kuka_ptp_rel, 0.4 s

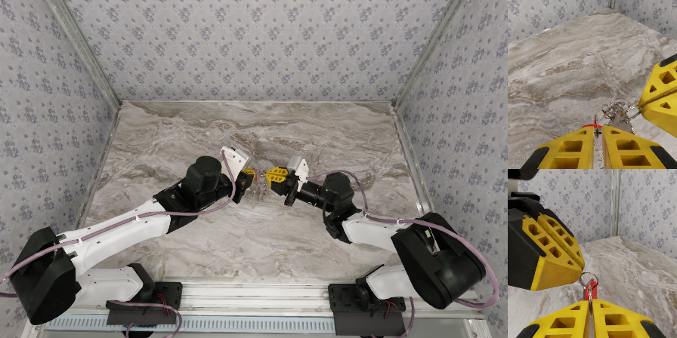R joints 30 81 23 58 -33 1, 277 -36 203, 45 89 -2, 89 -45 -1, 2. L joints -46 73 44 5 0 -4, 285 16 206, 64 -65 -42, -69 -72 7, 3. Camera -118 -2 871, 53 1 -85, 1 -100 0

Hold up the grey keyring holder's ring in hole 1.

R: GRIP(0.0)
L: GRIP(0.0)
